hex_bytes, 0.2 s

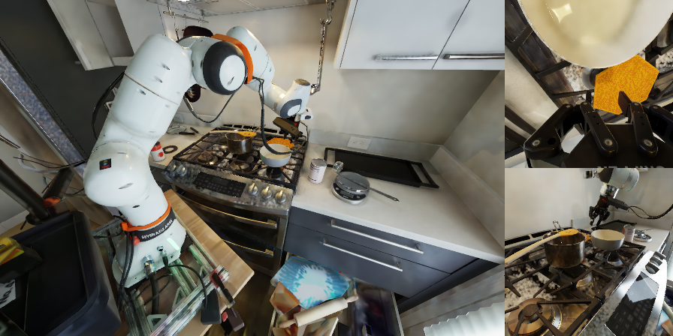R 209 432 873, 0 94 34, -71 -24 67, 46. Camera 570, -1 59 81, 100 2 0

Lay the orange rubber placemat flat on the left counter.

8008008007FE7FF8087A2
